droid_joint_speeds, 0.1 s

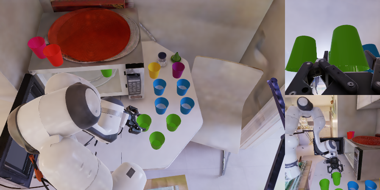R joints 49 26 -49 -148 -59 149 150, 400 -142 67, 1 -72 -70, 100 0 1, 73. Camera -96 -73 1093, 54 -7 -84, -13 -99 0

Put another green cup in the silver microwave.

[0.44, -0.93, -0.27, -0.08, -0.31, -0.80, -0.23, 0.62]
